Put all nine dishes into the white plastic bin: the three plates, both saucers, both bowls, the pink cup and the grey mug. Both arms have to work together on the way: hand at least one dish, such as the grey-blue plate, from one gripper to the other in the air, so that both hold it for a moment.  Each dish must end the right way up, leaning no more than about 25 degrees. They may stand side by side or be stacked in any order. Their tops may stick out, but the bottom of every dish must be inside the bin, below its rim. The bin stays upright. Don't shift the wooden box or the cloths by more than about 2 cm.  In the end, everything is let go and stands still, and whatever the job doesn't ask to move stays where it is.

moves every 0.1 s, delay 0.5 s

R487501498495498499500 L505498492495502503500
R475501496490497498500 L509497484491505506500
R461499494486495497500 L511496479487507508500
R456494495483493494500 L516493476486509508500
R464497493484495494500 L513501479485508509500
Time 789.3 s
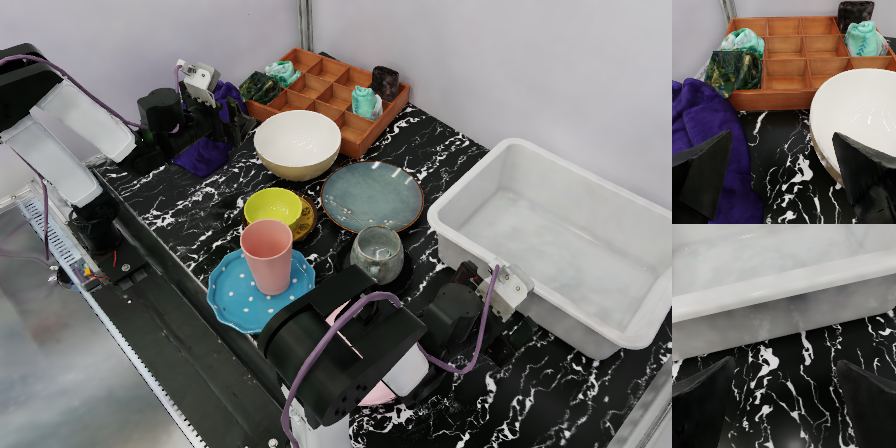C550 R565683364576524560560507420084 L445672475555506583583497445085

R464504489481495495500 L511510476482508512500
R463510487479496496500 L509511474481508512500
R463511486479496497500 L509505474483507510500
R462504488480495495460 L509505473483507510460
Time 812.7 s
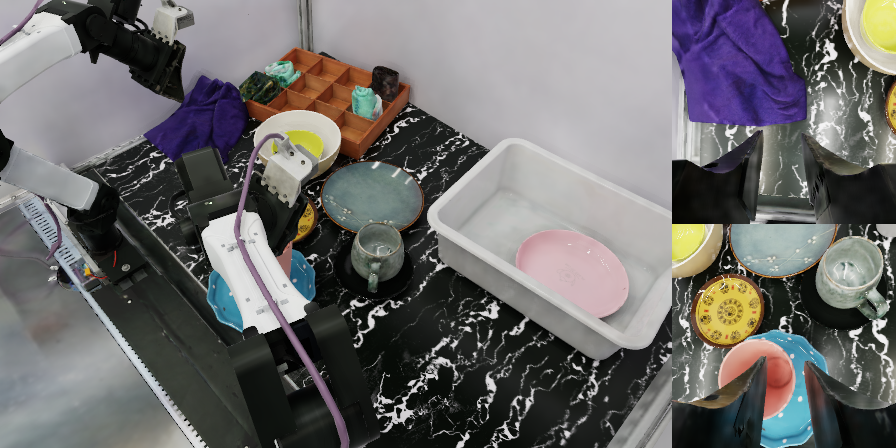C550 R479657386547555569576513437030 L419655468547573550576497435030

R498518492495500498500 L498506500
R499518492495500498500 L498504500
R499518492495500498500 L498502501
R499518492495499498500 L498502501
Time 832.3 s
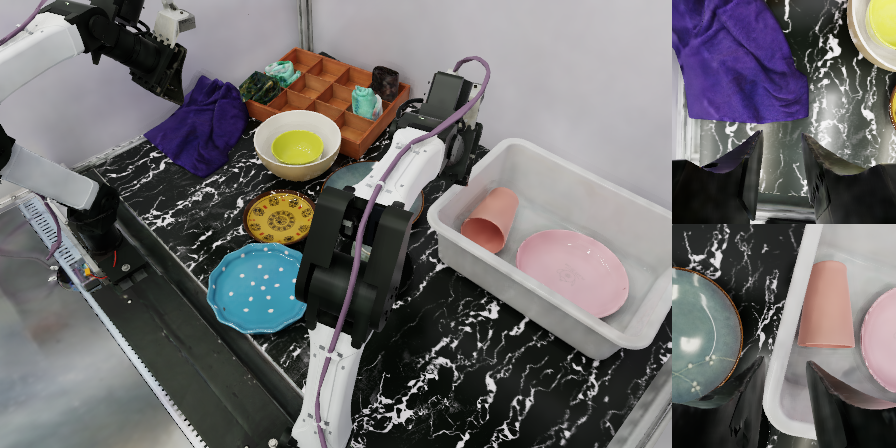C550 R547660418541567562589486457033 L418657469545574550576497436030

R465494479497502496500
R472492482498503497500
R472491484499503496500
R472493483498504496500
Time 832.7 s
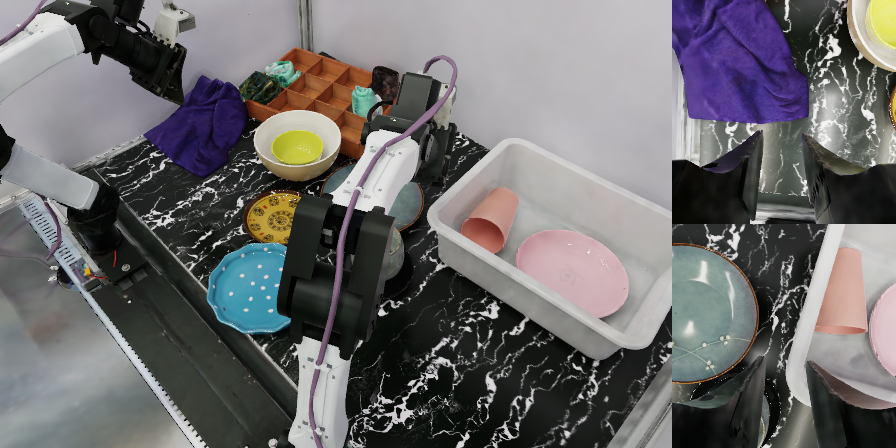C550 R537660415540568561590482461033 L418657469545574550576497436030

R467497479497503496500
R476495483498503497500
R476495483499503497500
R476495482499504496500
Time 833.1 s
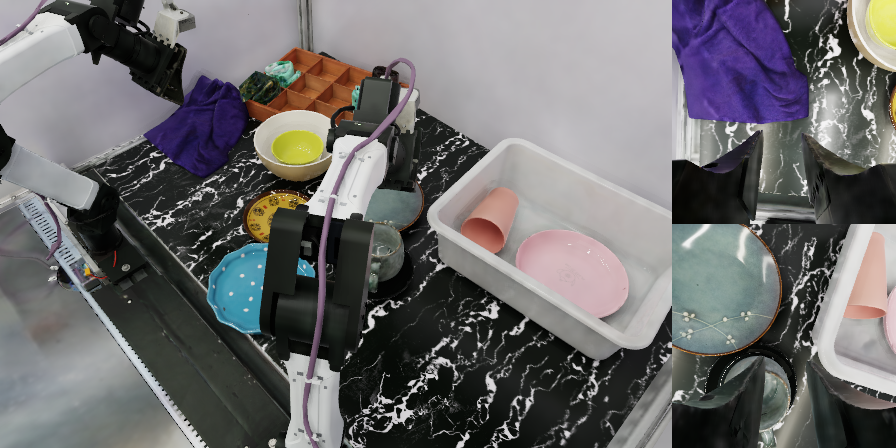C550 R524660412539569560591477467033 L418657469545574550576497436030

R469497480498503495500
R475496483498503496500
R476495483498503496500
R478496482498504496500
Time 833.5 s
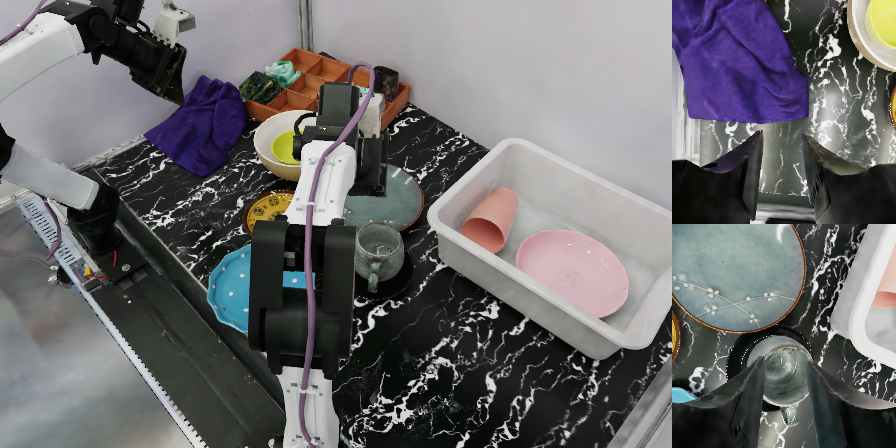C550 R512661409538571560592474472033 L418657469545574550576497436030

R472498480498504495500
R478497483499503496500
R478499484498503496500
R479500486498504495500
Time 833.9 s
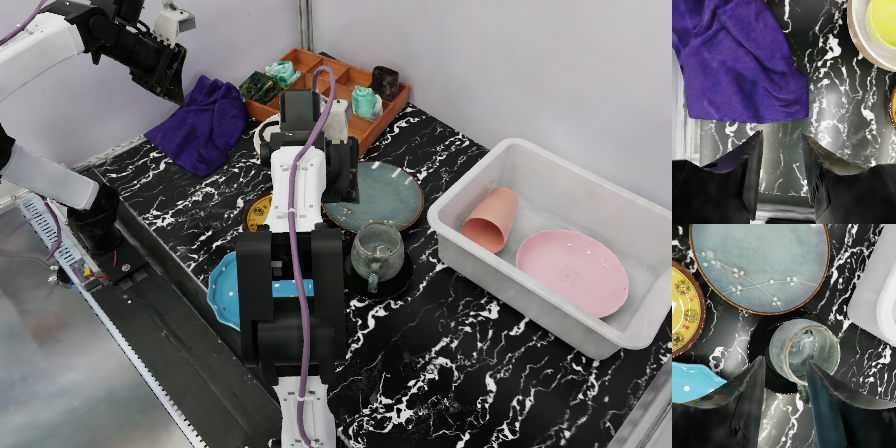C550 R501662405537571559593470477033 L418657469545574550576497436030

R472502486497504494500
R476502490498503495500
R476503490498503495500
R477500490499504495500
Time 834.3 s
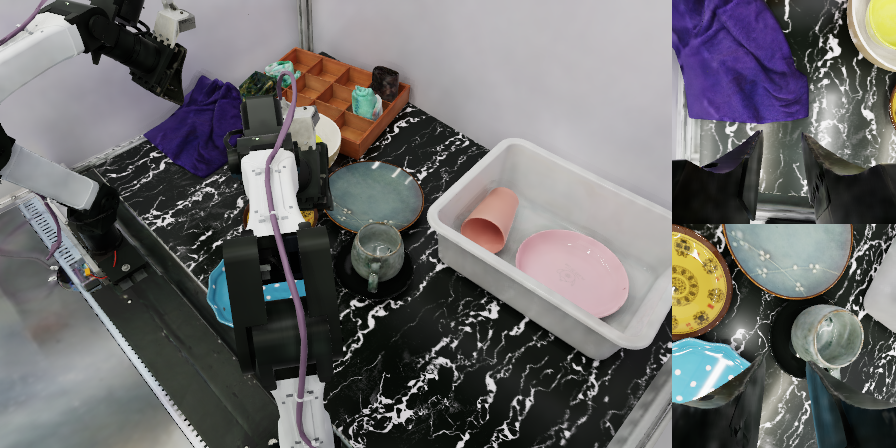C550 R490664402537572558593467482033 L418657469545574550576497436030

R471498489499503494500
R476496492500503495500
R477497491500503495500
R479499490500504495500
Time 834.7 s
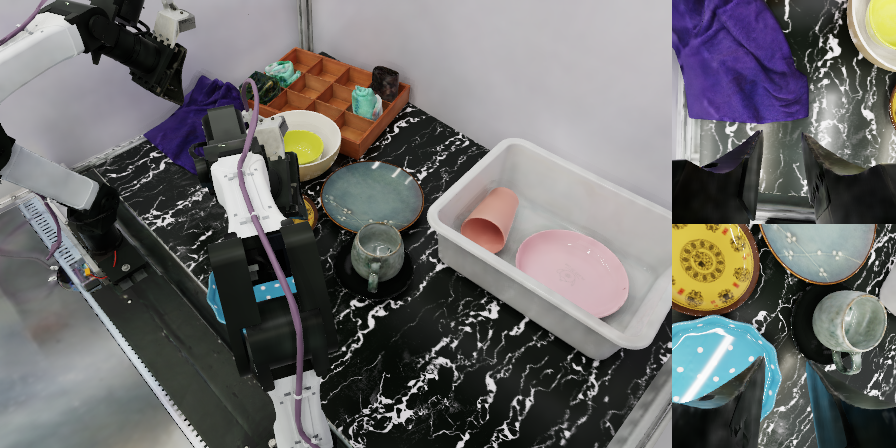C550 R479666398536574557593464488033 L418657469545574550576497436030

R472499489500503494500
R477498492501502495500
R477500491501502495500
R479501491501503494500
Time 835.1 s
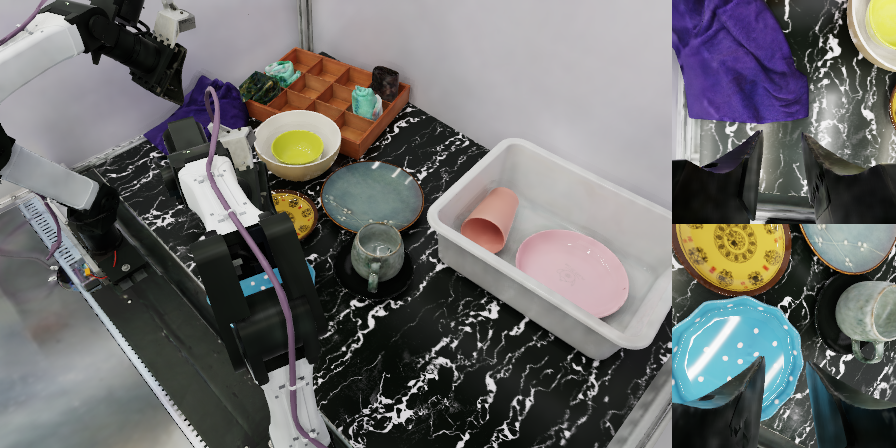C550 R468669395536575556592461494033 L418657469545574550576497436030

R473503491501502494500
R478502494501502494500
R479506492501502495500
R480507493501502495500
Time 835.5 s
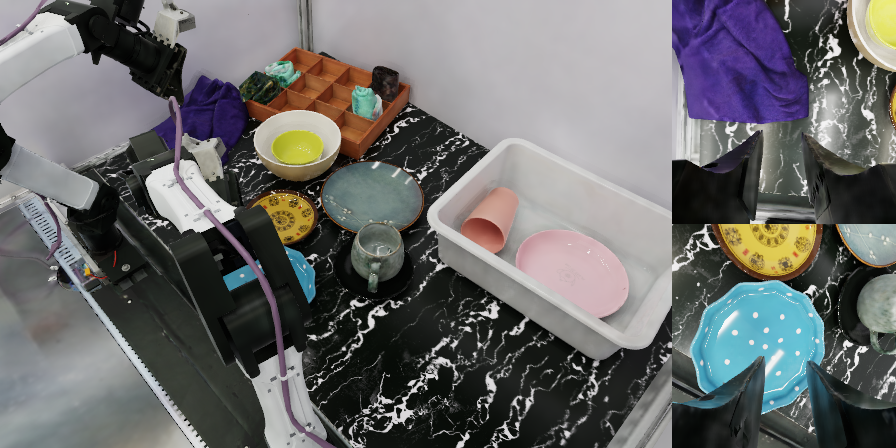C550 R457672391535576555591459499033 L418657469545574550576497436030

R475509493501502494500
R481506495502502495500
R485511495502502495500
R493513497503503495500
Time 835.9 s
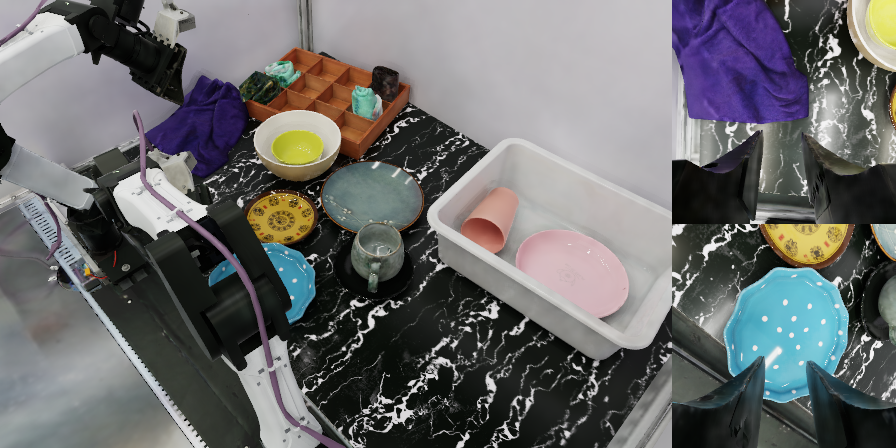C550 R446676387534577554590457504033 L418657469545574550576497436030

R495515499503503495500
R495518500503502495500
R496511501503502496500
R503508504504503497500
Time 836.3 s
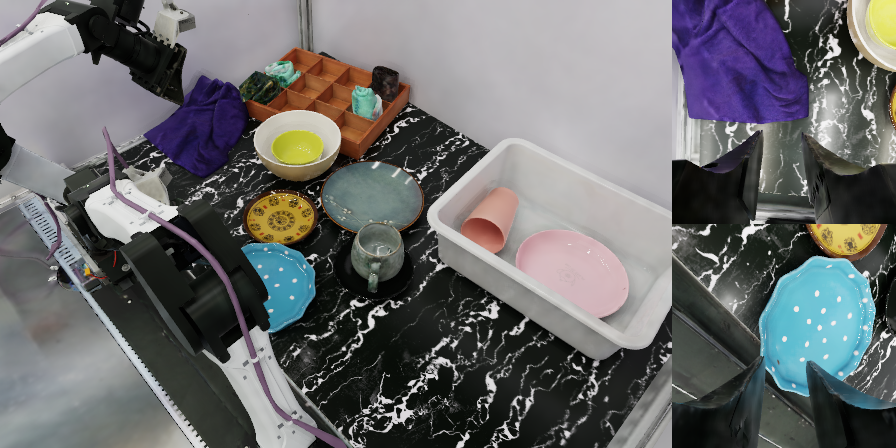C550 R437681384534578553589455509033 L418657469545574550576497436030

R509508505504504497500
R512509506504504497500
R512509505504504496500
R512508506504504497500
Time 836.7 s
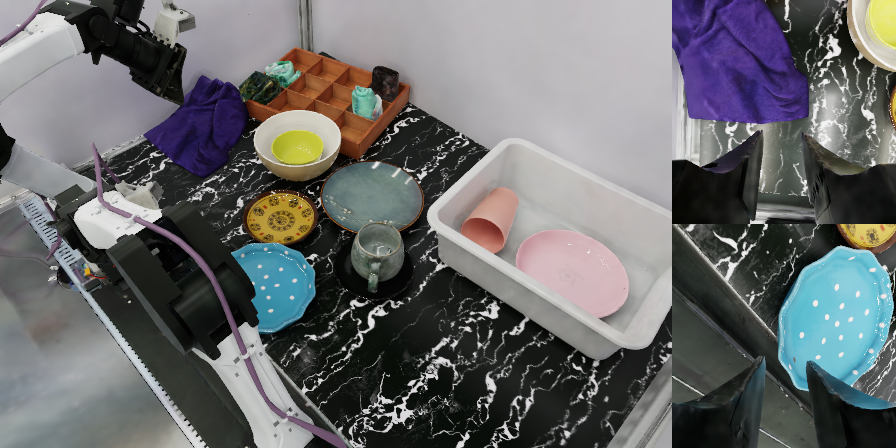C550 R434687382535578552588453511033 L418657469545574550576497436030

R512507507504504497500
R513508507504504496500
R514507507503504496500
R513504508503504496500
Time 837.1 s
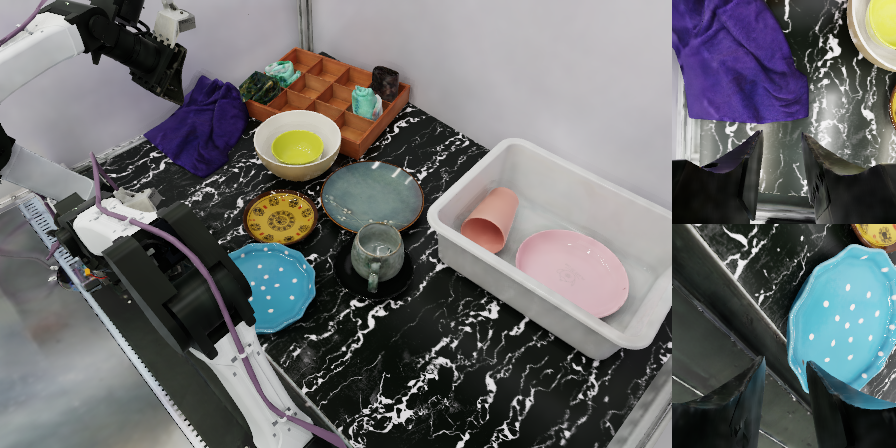C550 R433690381534578552588454511033 L418657469545574550576497436030

R513502507503504496500
R513500507503503496500
R513500506503503495500
R514499505502503495500
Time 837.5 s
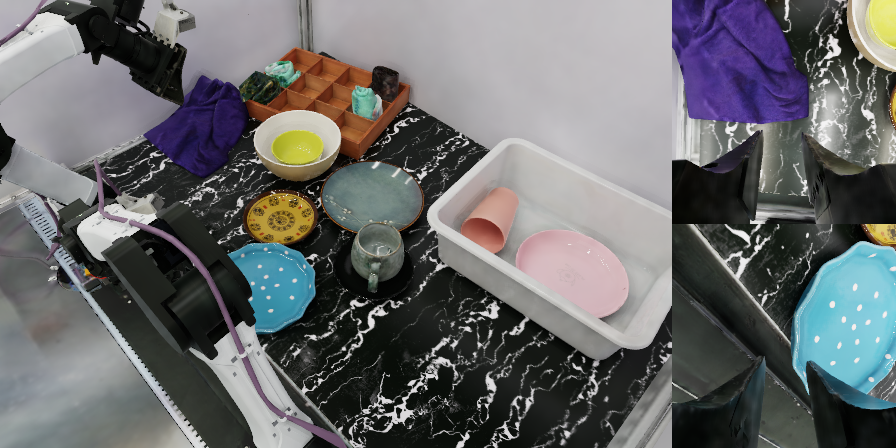C550 R433692381534578553588454511033 L418657469545574550576497436030

R513498506502504495500
R513498506502504495500
R513498506502504495500
R513497506503503495500
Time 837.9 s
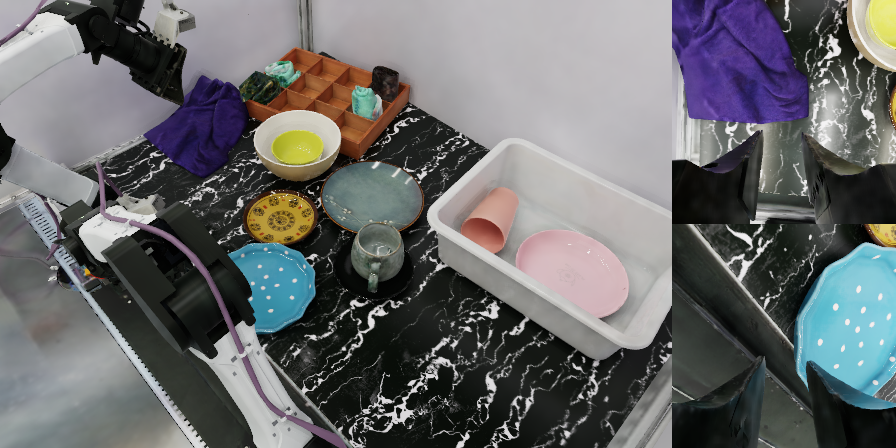C550 R433694382533578553589455510033 L418657469545574550576497436030

R513497506503503495500
R512497505502503496500
R511497504502503496500
R510497504502503496500
R510497504502503496500
R510497504502503496500
R510497504502503496500
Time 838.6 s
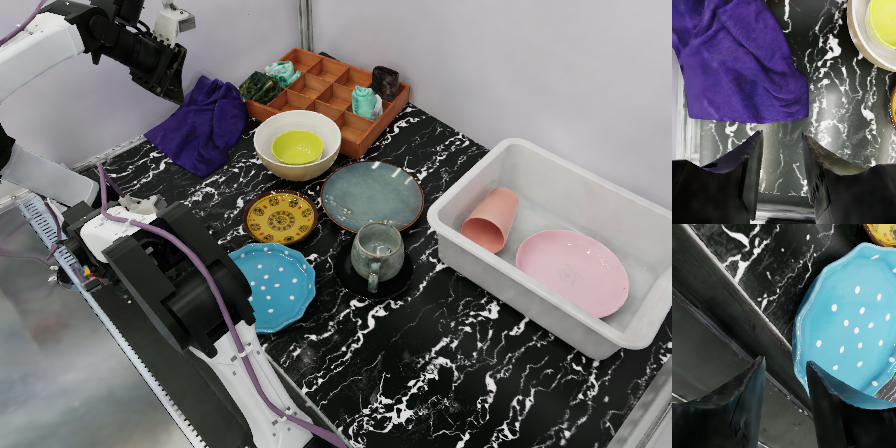C550 R434694382534577553588454510033 L418657469545574550576497436030

R510497504502503496500
R510497504502503496500
R510497504502503496500
R509498503502502497500
R506497502
R503498501
R502499499
R502499499
R502499499
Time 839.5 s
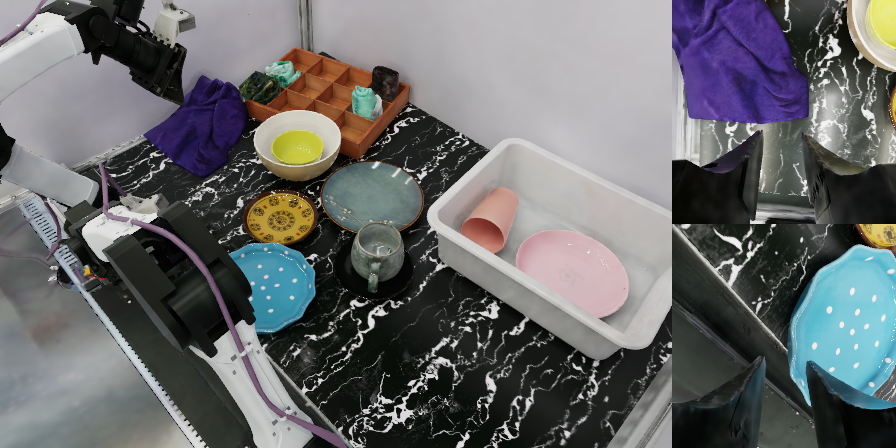C550 R435694383536576554588452508033 L418657469545574550576497436030

R511492501500498502500
R520485503501495504500
R532480505502492505500
R535471508503489507500
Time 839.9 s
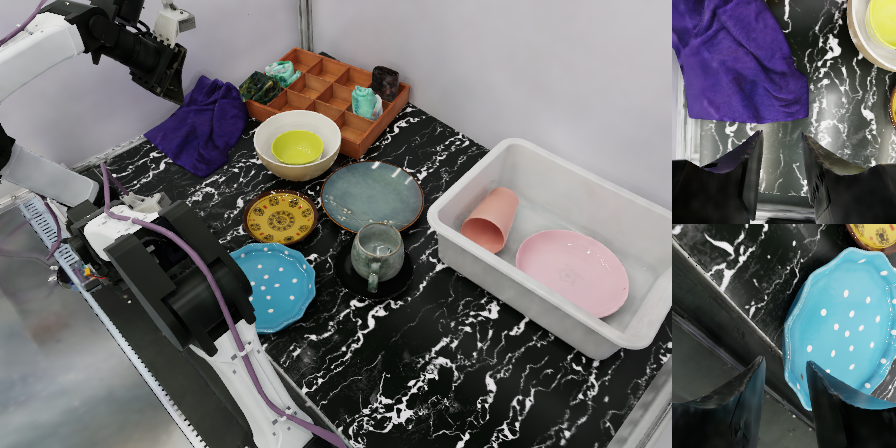C550 R436694384538575554587451507033 L418657469545574550576497436030

R531468512505486509500
R528472513504484509500
R528478512504482507500
R528481512503481507500
R518485510503483506500
R517483512504482506505
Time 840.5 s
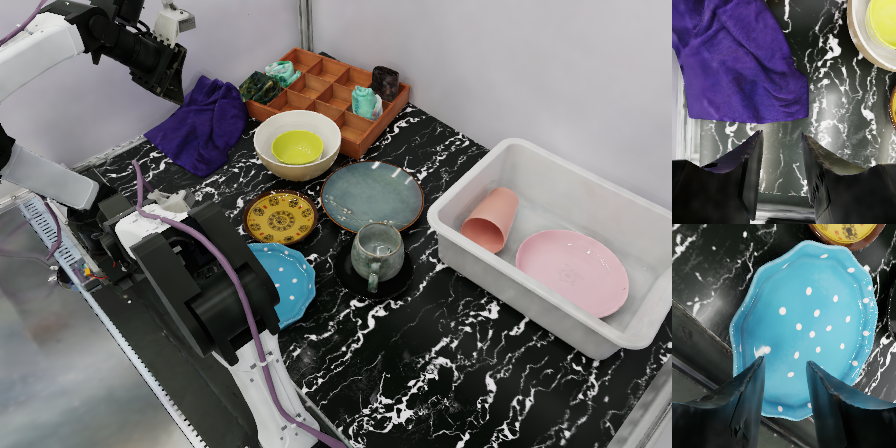C550 R449690384537575555587451509033 L418657469545574550576497436030

R517482512505482506505
R525482511505481506500
R519482511505483506500
R518481512506482505500
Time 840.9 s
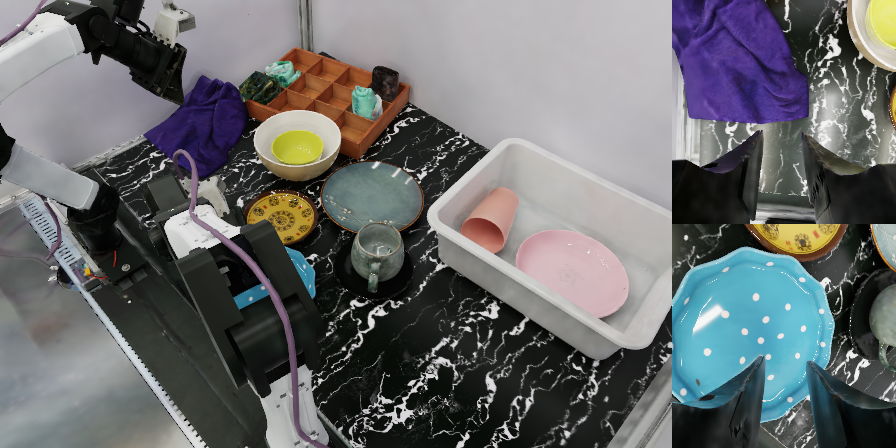C550 R463684386529575559587453516033 L418657469545574550576497436030

R517482512507480505500
R524483511506479504500
R518483510507481504500
R515478515509480504500
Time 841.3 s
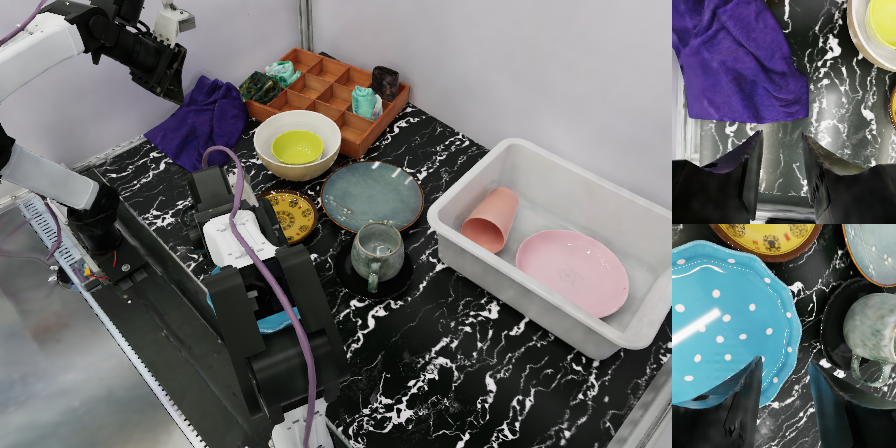C550 R474680387523575562586455523038 L418657469545574550576497436030

R513477516510479503500
R520474517511478503500
R515475516511480503500
R515480514509479503500
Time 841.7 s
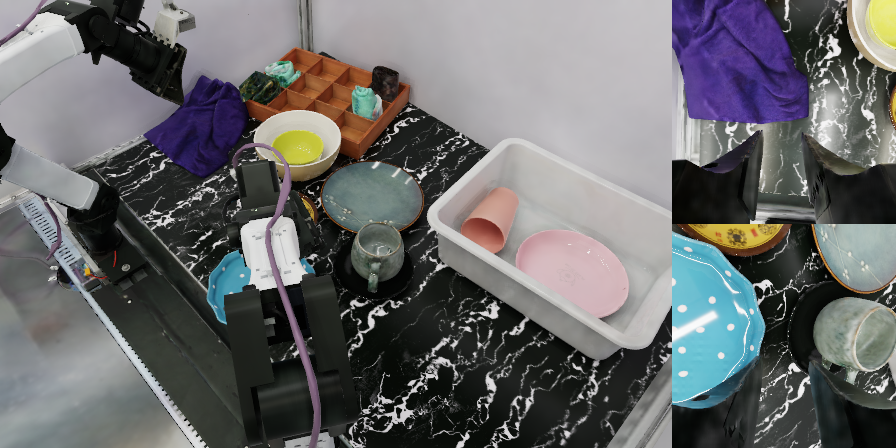C550 R486677388516575564585456530038 L418657469545574550576497436030

R517484513507478503500
R524487513506478504500
R519487513505480504500
R516485515507479503500
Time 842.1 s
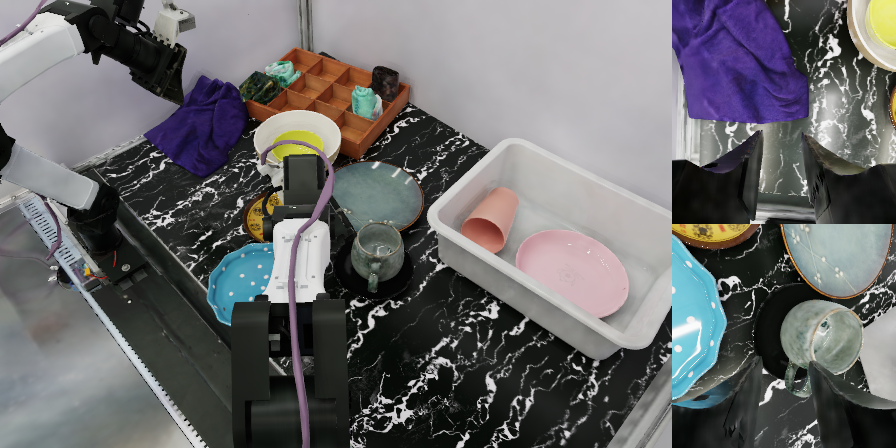C550 R497673389510573567582456536038 L418657469545574550576497436030

R515481515509477503500
R523477515512477503500
R517477515512480502500
R516478516512479502500
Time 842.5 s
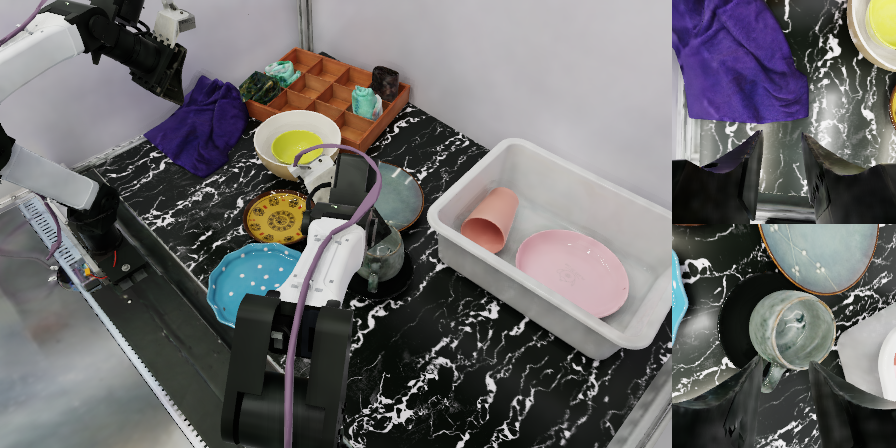C550 R509672390503573568579457543038 L418657469545574550576497436030

R515479516513478502500
R524477517514478502500
R519479514513481502500
R516480515513480501500
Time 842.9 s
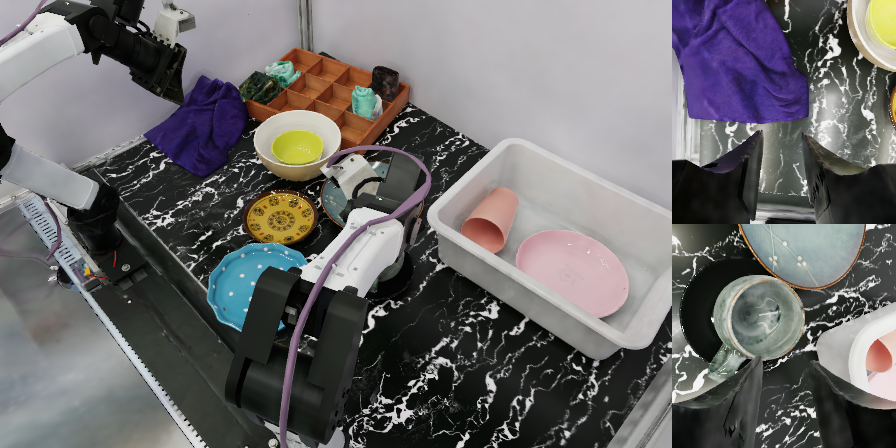C550 R521671391495572570575457550038 L418657469545574550576497436030

R515480516514479501500
R524480517516479501500
R519482514514482501500
R517485515515482501500
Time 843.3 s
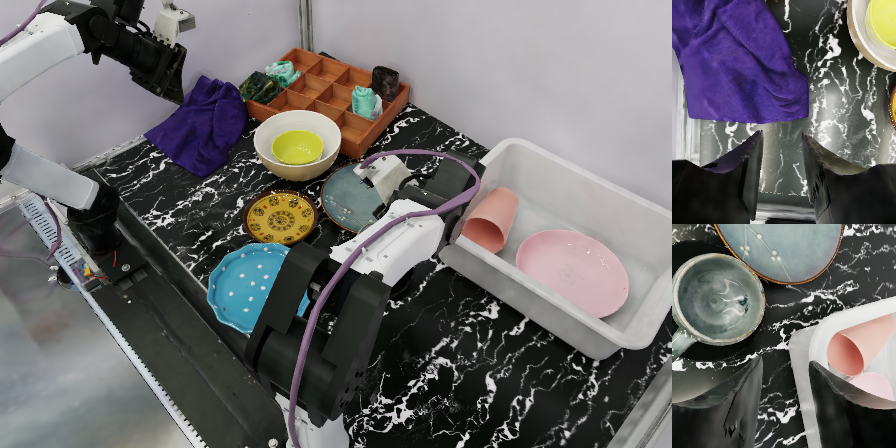C550 R533669392488568572570454554038 L418657469545574550576497436030

R516486517515481501500
R523486519517481501500
R518488516515484501500
R513494516514485501500
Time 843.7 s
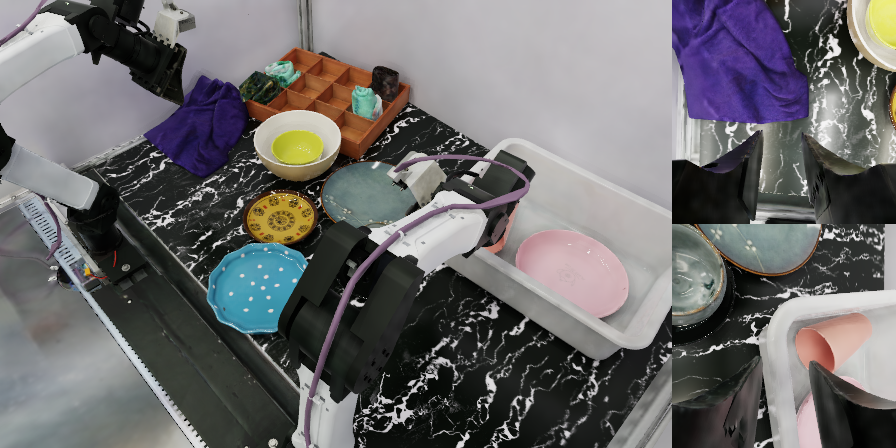C550 R544668394482564575564450558038 L418657469545574550576497436030

R506495518514485501500
R508494521514486501500
R508495518513488502500
R503495515512490503500
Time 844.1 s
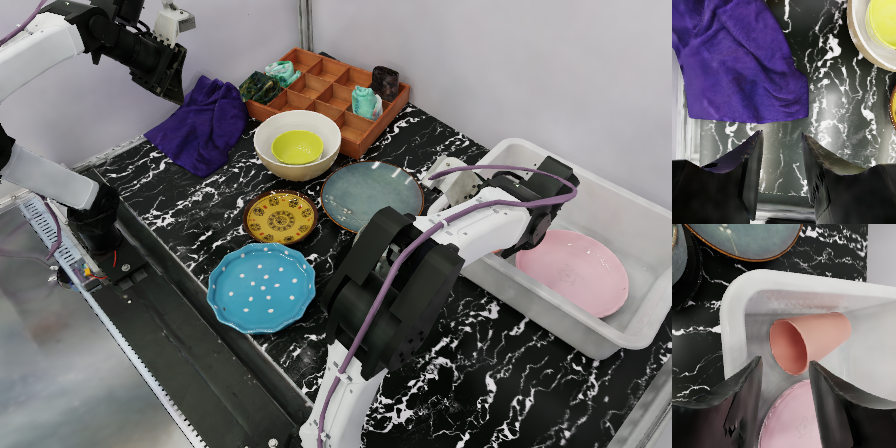C550 R556669397476559577558445561038 L418657469545574550576497436030

R497492515511491503500
R493490516511492503500
R492489516510493503500
R492489516510494503500
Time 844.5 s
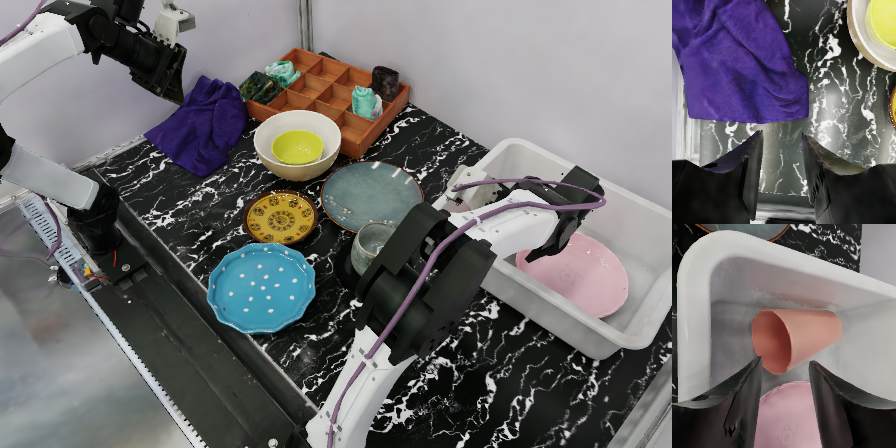C550 R563673400471556577552442562038 L418657469545574550576497436030

R493489517510494502500
R493488518510494502500
R494488519511493502500
R493486518511493502500
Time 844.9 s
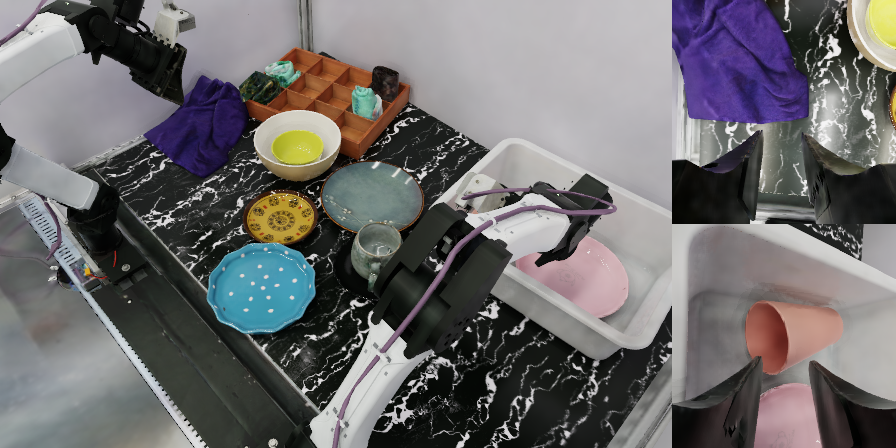C550 R566677402469555577550441563038 L418657469545574550576497436030

R491484516511493502500
R489482515510494502500
R489480514511494501500
R489480514511494501500
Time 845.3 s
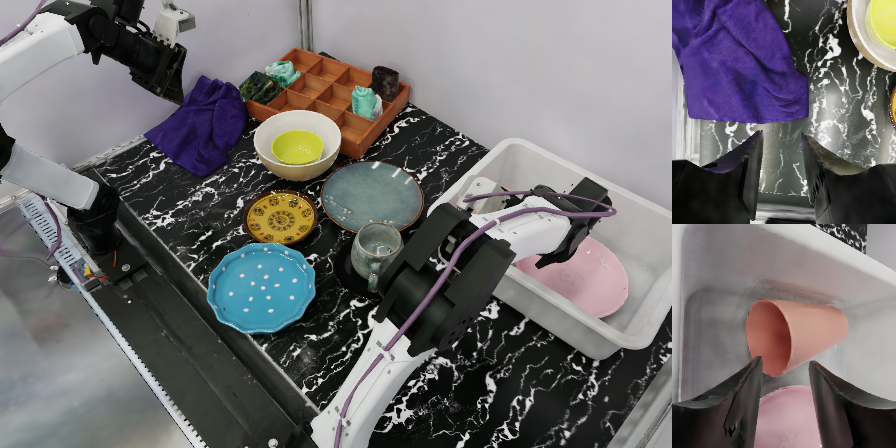C550 R567679403468555577550441563038 L418657469545574550576497436030

R489480514510494502500
R487481513510494502500
R487481512509494502500
R487481512510494502500
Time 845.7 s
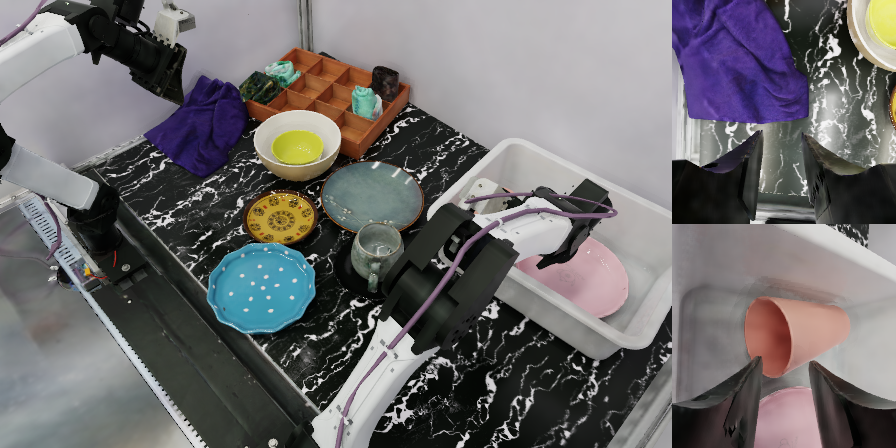C550 R568681404468555577550441563038 L418657469545574550576497436030

R487481512509494503500
R487481512509494503500
R487482512509494503500
R486482512509494503500
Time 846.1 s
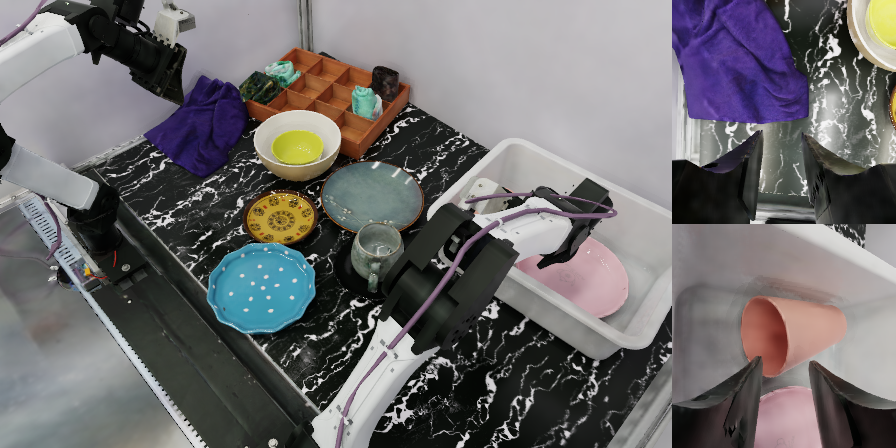C550 R568680404469555577550440563038 L418657469545574550576497436030

R487482512509494503500
R487481512509494503500
R487481512509494503500
R487482512509494503500
R486482512509494503500
R486482512509494503500
R487482512509494503500
R487481512509494503500
R487482512509494503500
R487482512509494503500
R487482512509494503500
R486482512509494503500
R487481512509494503500
R488482511509494502500
R489483510509495502500
R490483510508495502500
R490483510508495502500
R489484509508495502500
R490484509508495502500
R490484509508495502500
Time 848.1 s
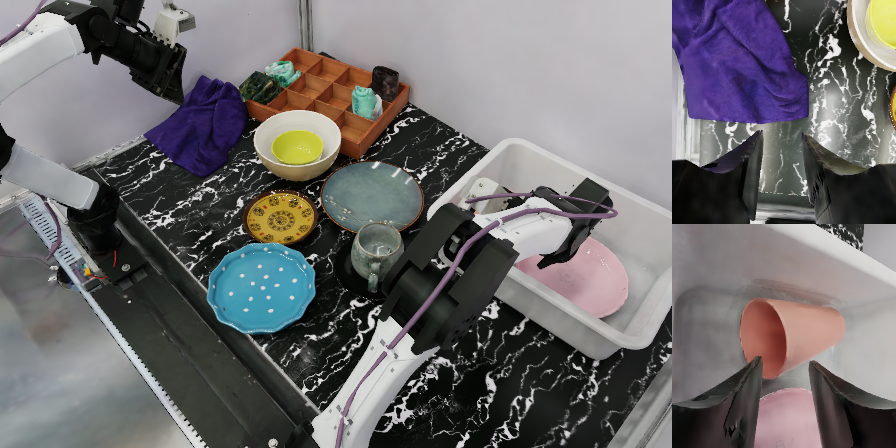C550 R568680404468554578550440562038 L418657469545574550576497436030

R489484509508495502500
R489484509508495502500
R489484509508495502500
R489484509508495502500
R490484509508495502500
R490485509507495502500
R492486507506496501500
R493488506505497501500
R494489506505497501500
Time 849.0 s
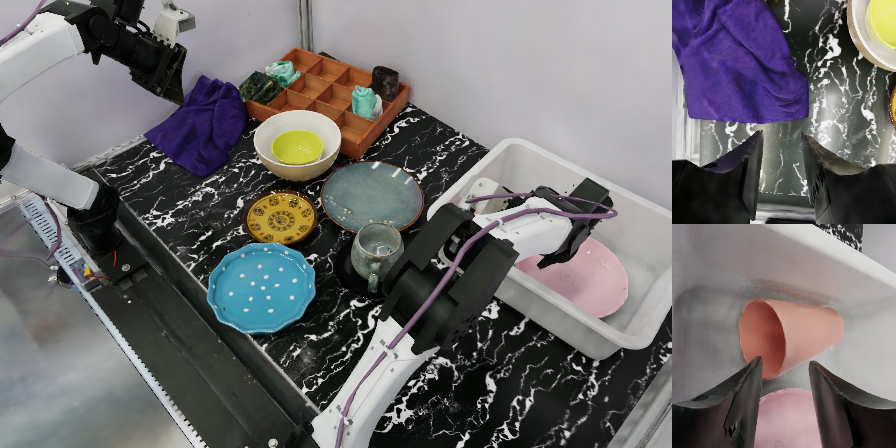C550 R568680404468554578550439562038 L418657469545574550576497436030

R494489506504497500500
R494489505504497500500
R494489505504497500500
R495489505504497500500
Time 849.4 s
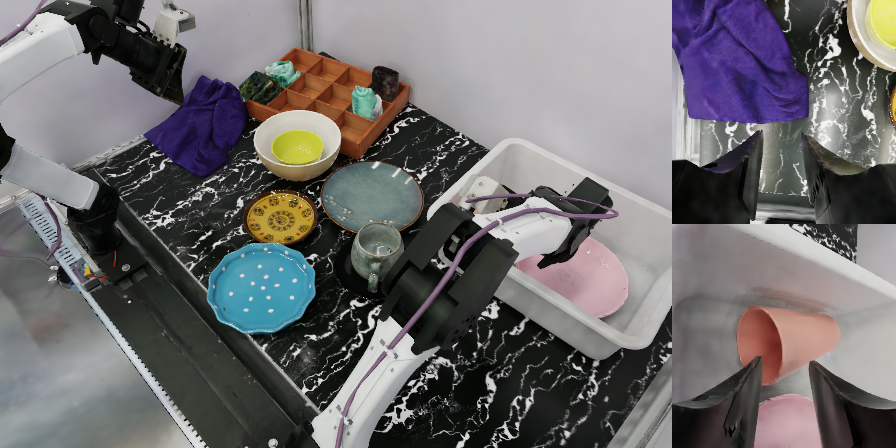C550 R567679405466551579550438561038 L418657469545574550576497436030

R495490505504497501500
R495490505504498501500
R495490505504498501500
R495490504504498501500
R494490504503498501500
R494491504503498501500
R494491504503498501500
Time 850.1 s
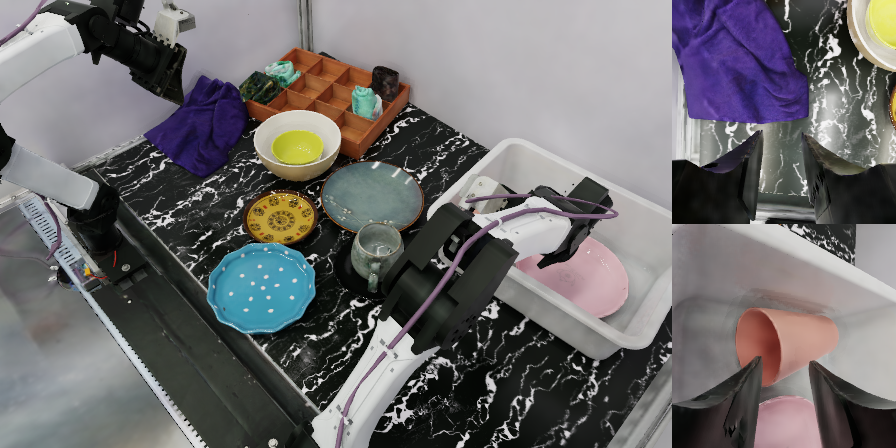C550 R567678406466551579549438561038 L418657469545574550576497436030

R494491504503498501500
R493495513505496502500
R491499522506495503500
R493505527506494504500
R496515528505495504500
R499519521503497505500
R500517515502499504500
R501509510501500503500
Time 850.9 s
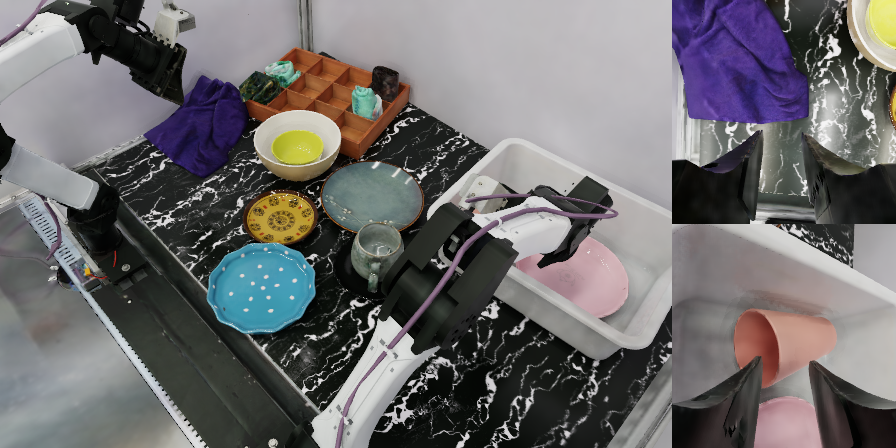C550 R567678407465550580548437561038 L418657469545574550576497436030

R500501508
R499498506502500502463
R499499505501500502463
R498500504501499503474
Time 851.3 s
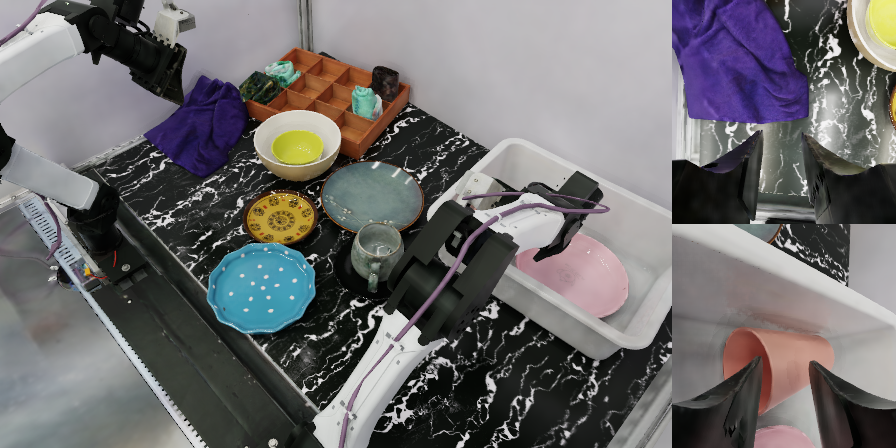C550 R566681413461546580546435560038 L418657469545574550576497436030

R497505501498500504489
R495507499497500505490
R494509498497500506490
R492505498495500508491
